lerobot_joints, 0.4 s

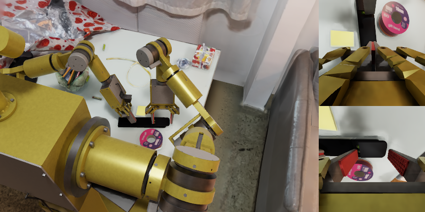R joints -52 93 -144 89 40 -120 -133, 392 -218 32, -20 -6 -98, 31 -95 0, 67. L joints -123 -108 154 -79 -39 83 3, 358 -100 34, -12 -48 -87, -95 -18 24, 0. Camera -210 -411 1032, 55 19 -82, 32 -95 0
{"right_j1.pos": -52.1, "right_j2.pos": 92.8, "right_j3.pos": -144.1, "right_j4.pos": 88.8, "right_j5.pos": 40.3, "right_j6.pos": -120.4, "right_j7.pos": -133.0, "right_grip.pos": 81, "left_j1.pos": -123.1, "left_j2.pos": -107.9, "left_j3.pos": 154.1, "left_j4.pos": -79.1, "left_j5.pos": -39.3, "left_j6.pos": 82.9, "left_j7.pos": 3.1, "left_grip.pos": 0}

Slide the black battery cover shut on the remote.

{"right_j1.pos": -54.4, "right_j2.pos": 89.9, "right_j3.pos": -143.3, "right_j4.pos": 95.8, "right_j5.pos": 39.1, "right_j6.pos": -119.5, "right_j7.pos": -132.3, "right_grip.pos": 83, "left_j1.pos": -123.3, "left_j2.pos": -108.1, "left_j3.pos": 154.3, "left_j4.pos": -78.7, "left_j5.pos": -39.3, "left_j6.pos": 83.3, "left_j7.pos": 2.9, "left_grip.pos": 0}
